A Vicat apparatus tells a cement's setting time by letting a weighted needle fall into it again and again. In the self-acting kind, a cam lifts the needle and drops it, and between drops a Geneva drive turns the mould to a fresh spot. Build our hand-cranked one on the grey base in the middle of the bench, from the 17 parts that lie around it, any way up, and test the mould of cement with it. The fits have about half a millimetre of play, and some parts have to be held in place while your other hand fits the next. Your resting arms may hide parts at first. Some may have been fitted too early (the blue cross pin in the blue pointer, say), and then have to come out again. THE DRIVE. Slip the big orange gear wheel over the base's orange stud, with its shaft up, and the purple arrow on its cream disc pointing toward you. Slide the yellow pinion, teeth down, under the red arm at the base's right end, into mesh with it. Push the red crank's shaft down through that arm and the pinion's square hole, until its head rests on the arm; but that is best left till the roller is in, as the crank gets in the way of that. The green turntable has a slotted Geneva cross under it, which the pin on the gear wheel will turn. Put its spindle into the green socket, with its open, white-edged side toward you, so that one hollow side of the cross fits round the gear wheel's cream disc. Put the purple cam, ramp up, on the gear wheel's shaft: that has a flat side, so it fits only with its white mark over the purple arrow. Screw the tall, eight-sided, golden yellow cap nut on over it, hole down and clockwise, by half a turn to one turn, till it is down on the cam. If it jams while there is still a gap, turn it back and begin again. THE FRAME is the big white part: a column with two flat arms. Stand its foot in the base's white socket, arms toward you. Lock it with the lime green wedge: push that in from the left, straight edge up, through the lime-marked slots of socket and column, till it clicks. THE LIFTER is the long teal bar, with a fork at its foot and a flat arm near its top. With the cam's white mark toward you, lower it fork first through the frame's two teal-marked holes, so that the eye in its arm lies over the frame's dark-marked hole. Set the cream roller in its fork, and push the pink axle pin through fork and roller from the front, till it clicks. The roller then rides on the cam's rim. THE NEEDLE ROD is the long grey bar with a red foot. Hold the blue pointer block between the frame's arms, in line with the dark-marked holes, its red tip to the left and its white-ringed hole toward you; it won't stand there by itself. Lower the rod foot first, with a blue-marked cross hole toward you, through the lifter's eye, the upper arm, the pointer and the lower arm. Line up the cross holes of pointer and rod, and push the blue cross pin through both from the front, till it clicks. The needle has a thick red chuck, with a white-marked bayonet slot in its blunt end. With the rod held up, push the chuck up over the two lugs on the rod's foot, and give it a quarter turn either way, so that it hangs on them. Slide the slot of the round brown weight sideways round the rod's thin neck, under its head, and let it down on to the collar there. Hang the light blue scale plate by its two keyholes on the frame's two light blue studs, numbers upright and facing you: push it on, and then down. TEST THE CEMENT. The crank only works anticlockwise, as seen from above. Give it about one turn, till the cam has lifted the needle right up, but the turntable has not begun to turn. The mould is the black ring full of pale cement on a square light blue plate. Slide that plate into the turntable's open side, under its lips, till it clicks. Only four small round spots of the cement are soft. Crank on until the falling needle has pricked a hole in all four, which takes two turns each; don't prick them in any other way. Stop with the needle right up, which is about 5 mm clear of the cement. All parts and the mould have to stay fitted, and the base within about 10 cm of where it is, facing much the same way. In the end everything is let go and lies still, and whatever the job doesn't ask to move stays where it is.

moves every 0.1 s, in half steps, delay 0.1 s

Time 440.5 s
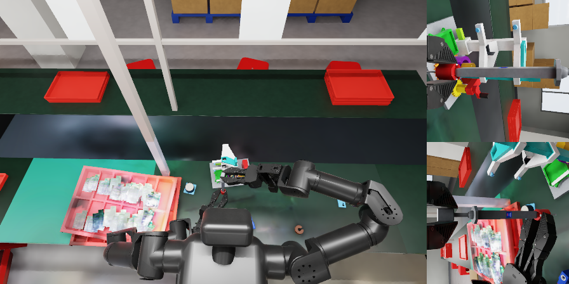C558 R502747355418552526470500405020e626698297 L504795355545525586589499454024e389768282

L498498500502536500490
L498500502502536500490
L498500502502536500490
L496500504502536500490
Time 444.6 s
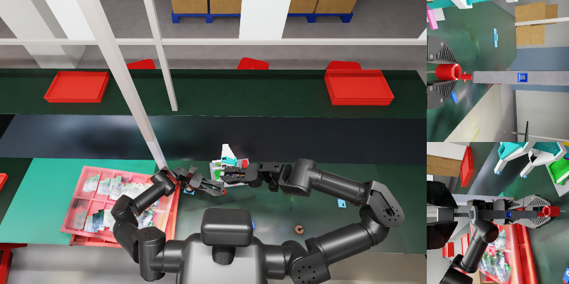C558 R501741354418551525470498405020e625695297 L504797354593524471470501405024e397761310

R505452546504534500490 L502524500
R505454546504538500490 L494530492507506510490
R505452544504538500490 L485528489515512521490
R502454542504536500490 L481516491522514525490
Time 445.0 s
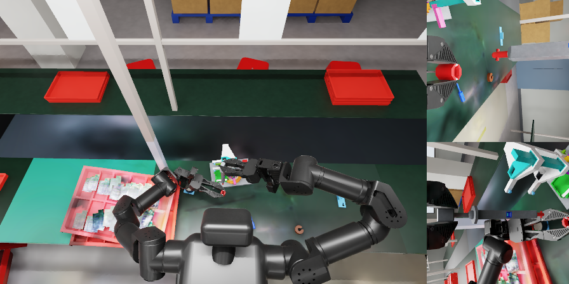C558 R502732362427551545447499415020e624691298 L503802354591530470467503405024e398761311

R503454544504536500490 L481512491524514527490
R505458546504536500490 L483514489524514529490
R505462544504536500490 L483512489524516527490
R505468544502538500490 L483510489524516527490
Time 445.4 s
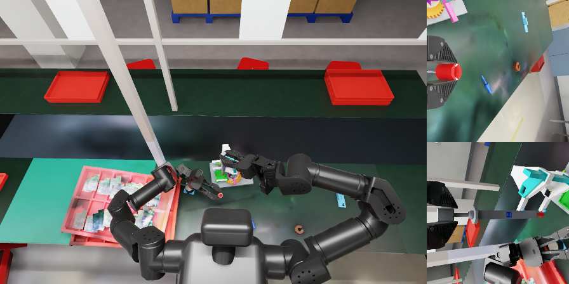C558 R503724369439551561429500430020e620685300 L500806353580550468458510410024e395755313

R504470542502538500490 L481512489524514529490
R502476542502536500490 L483512487524514529490
R502478542504536500490 L483512487522516527490
R504482542502538500490 L483512487522516527490
